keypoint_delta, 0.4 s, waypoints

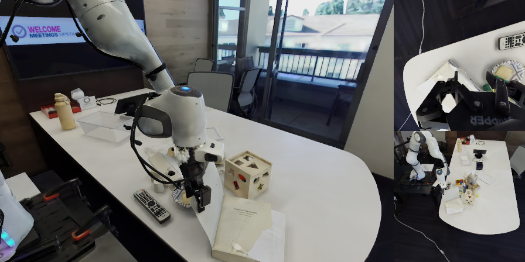R -10 466 484, 4 100 1, -52 1 85, 66. Camera 640, 0 43 90, 100 1 0

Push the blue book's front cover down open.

R428537540521471444510514441
